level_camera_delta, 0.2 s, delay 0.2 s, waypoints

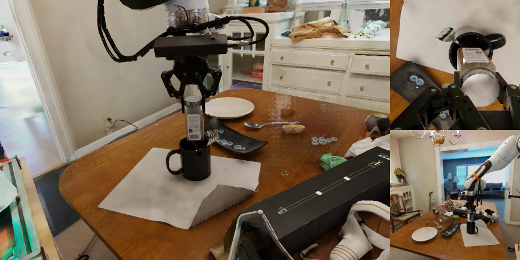R -17 228 561, 0 100 1, -100 0 4, 44. Camera 420, -3 46 89, 100 6 0

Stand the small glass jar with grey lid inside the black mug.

R501521503499500500460
